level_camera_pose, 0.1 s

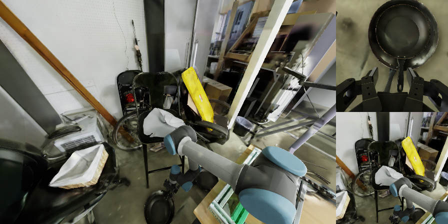R 42 1140 382, -11 98 -18, -84 0 55, 51. Camera 1396, 1 57 82, 100 -2 0
R511785345489598482416500555051

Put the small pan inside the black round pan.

R510784345488598483416500555051
